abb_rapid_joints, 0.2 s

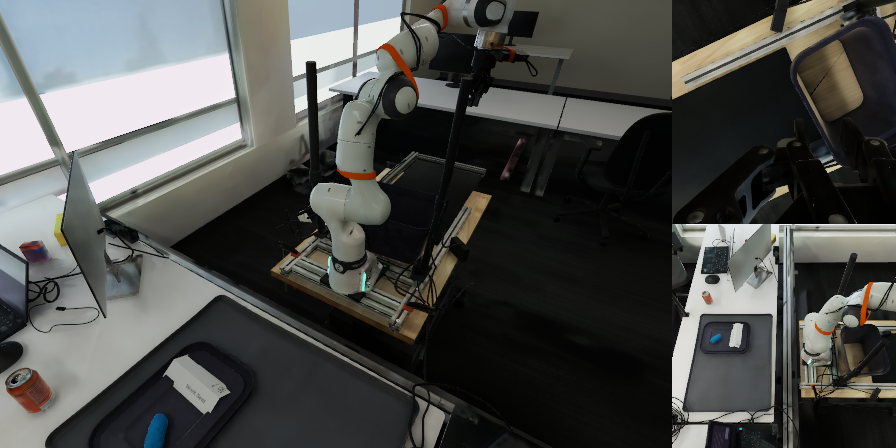R joints 16 -16 134 -58 11 62 -95, 507 -165 582, -13 2 -99, -94 33 13, 30. Camera -782 -523 951, 66 48 -58, 59 -81 0
MoveAbsJ [16.2,-16.3,134.3,-58.3,10.5,62.3,-95.0], vmax, fine, tool0;
g_MoveTo 30.0;

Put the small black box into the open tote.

MoveAbsJ [16.5,-16.0,134.2,-59.2,10.2,62.7,-94.9], vmax, fine, tool0;
g_MoveTo 33.0;
